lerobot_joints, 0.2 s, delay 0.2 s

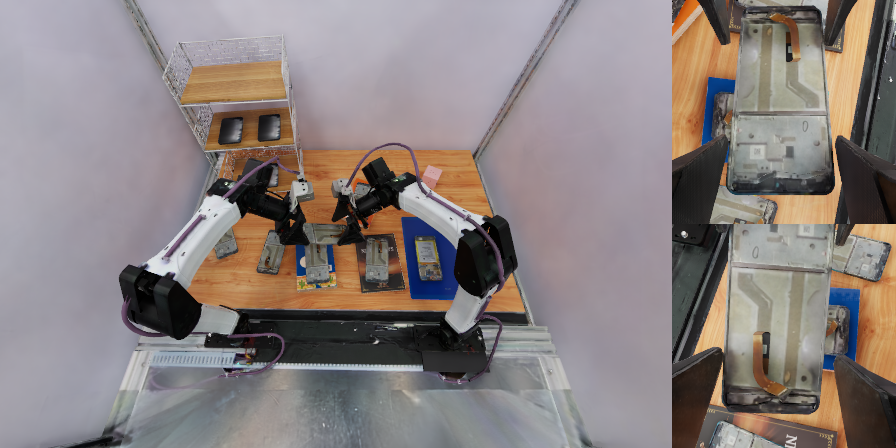R joints 32 104 84 -44 -62 -49, 269 20 187, -28 86 -42, 96 23 -17, 83. L joints -17 82 73 -58 47 44, 251 113 215, 4 -79 -61, -96 -21 20, 76. Camera -114 11 864, 51 2 -86, 2 -100 -1
{"right_j1.pos": 31.8, "right_j2.pos": 104.2, "right_j3.pos": 84.3, "right_j4.pos": -44.1, "right_j5.pos": -62.2, "right_j6.pos": -49.4, "right_grip.pos": 99, "left_j1.pos": -17.4, "left_j2.pos": 81.6, "left_j3.pos": 73.3, "left_j4.pos": -57.7, "left_j5.pos": 47.1, "left_j6.pos": 44.1, "left_grip.pos": 90}

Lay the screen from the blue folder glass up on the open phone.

{"right_j1.pos": 29.9, "right_j2.pos": 99.0, "right_j3.pos": 86.1, "right_j4.pos": -43.3, "right_j5.pos": -58.8, "right_j6.pos": -45.9, "right_grip.pos": 100, "left_j1.pos": -16.6, "left_j2.pos": 85.5, "left_j3.pos": 79.9, "left_j4.pos": -61.4, "left_j5.pos": 47.6, "left_j6.pos": 36.6, "left_grip.pos": 74}
